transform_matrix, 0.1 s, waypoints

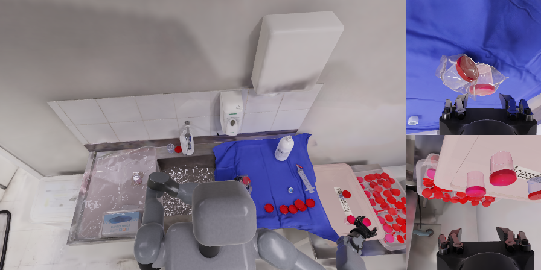R 125 -923 364, 41 -81 -41, 89 45 0, 67. L 395 -250 428, 56 -48 -67, 78 57 25, 60. Camera -118 7 1710, 56 -2 -83, -7 -100 -2
right matrix: -0.184 0.894 0.408 0.125 0.369 0.448 -0.814 -0.923 -0.911 0.000 -0.412 0.364; gripper: 0.067
left matrix: -0.268 0.780 0.565 0.395 0.666 0.574 -0.476 -0.250 -0.696 0.248 -0.674 0.428; gripper: 0.060

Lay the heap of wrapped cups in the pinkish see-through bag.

right matrix: -0.183 0.894 0.408 0.125 0.370 0.447 -0.815 -0.923 -0.911 0.002 -0.412 0.364; gripper: 0.068
left matrix: -0.270 0.782 0.561 0.413 0.671 0.571 -0.473 -0.264 -0.691 0.249 -0.679 0.403; gripper: 0.051
